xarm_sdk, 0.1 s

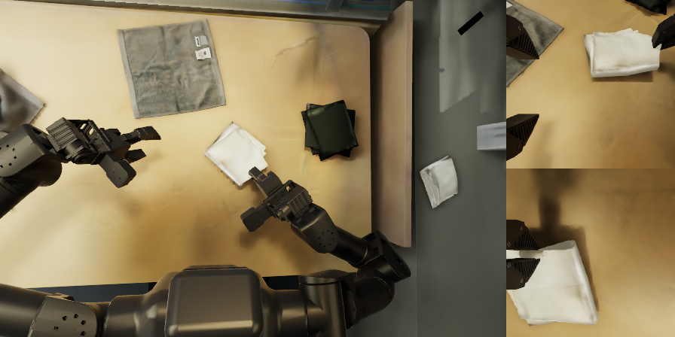R 285 -146 79, 26 20 -94, 77 55 33, 9. L 375 165 152, 13 -49 -86, -62 64 -46, 69. Camera 299 2 1062, 1 -14 -99, -1 -99 14
right.set_servo_cartesian([284.6, -145.8, 78.5, 160.7, -0.7, 126.0])
right.set_gripper_position(73)
left.set_servo_cartesian([374.7, 164.9, 151.9, -152.1, -12.6, -142.3])
left.set_gripper_position(546)

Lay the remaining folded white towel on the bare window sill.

right.set_servo_cartesian([303.9, -155.0, 149.0, 156.8, -0.1, 129.3])
right.set_gripper_position(0)
left.set_servo_cartesian([374.6, 165.0, 151.7, -152.1, -12.7, -142.3])
left.set_gripper_position(552)
